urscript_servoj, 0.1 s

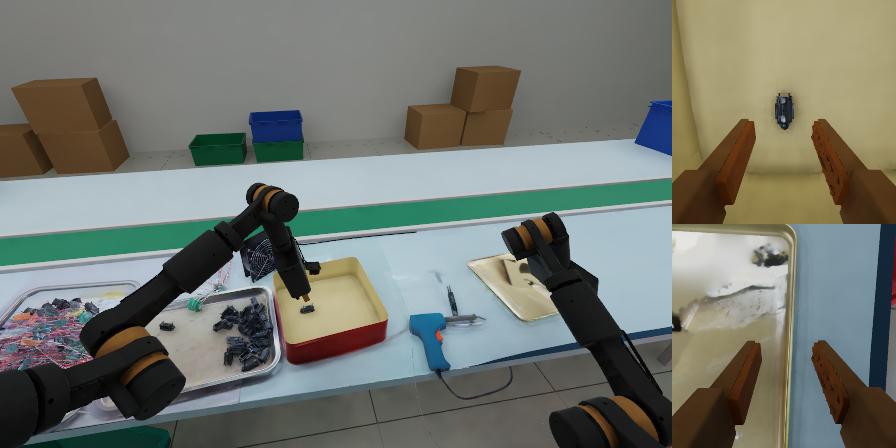R joints 150 -95 78 52 -23 -106 -107, 603 -531 55, 17 -48 -86, -94 -34 1, 28. L joints -142 -111 125 -54 -24 94 30, 605 87 72, 8 -23 -97, -96 -29 -1, 32. Base. Camera 55 0 628, 83 2 -55, 2 -100 0
servoj([2.6232, -1.6563, 1.3648, 0.9077, -0.4022, -1.8485, -1.8655]) # right
rq_move(155) # right
servoj([-2.4823, -1.9324, 2.1814, -0.9467, -0.4112, 1.6457, 0.5194]) # left
rq_move(143) # left
set_base([0.000, 0.000, 0.0000])

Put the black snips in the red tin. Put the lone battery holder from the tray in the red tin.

servoj([2.6107, -1.6748, 1.3339, 1.0056, -0.3778, -1.8808, -1.9844]) # right
rq_move(156) # right
servoj([-2.5271, -1.9188, 2.1635, -0.9975, -0.4617, 1.7280, 0.5669]) # left
rq_move(142) # left
set_base([0.000, 0.000, -0.0002])
